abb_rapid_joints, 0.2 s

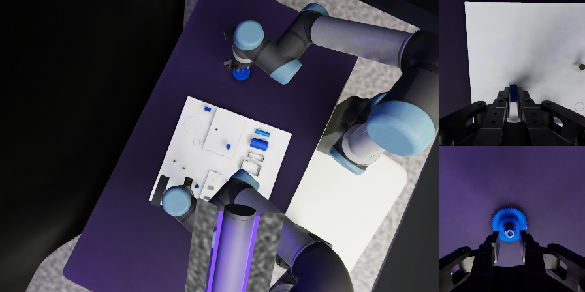R joints -194 -83 126 -134 -91 36, 456 -234 82, 0 -1 -100, -77 -64 1, 25. L joints -199 -78 130 -142 -90 -25, 452 235 40, 1 0 -100, 9 -100 0, 9. Camera 373 134 1343, 3 -7 -100, -91 -42 0
T_ROB_R: MoveAbsJ [-194.4,-82.6,126.4,-133.8,-90.5,35.8], vmax, fine, tool0;
T_ROB_R: g_MoveTo 25.0;
T_ROB_L: MoveAbsJ [-199.0,-78.1,129.8,-142.3,-89.8,-24.7], vmax, fine, tool0;
T_ROB_L: g_MoveTo 8.5;

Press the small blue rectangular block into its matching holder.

T_ROB_R: g_MoveTo 25.2;
T_ROB_L: MoveAbsJ [-199.0,-80.2,129.1,-139.4,-89.8,-24.6], vmax, fine, tool0;
T_ROB_L: g_MoveTo 0.5;
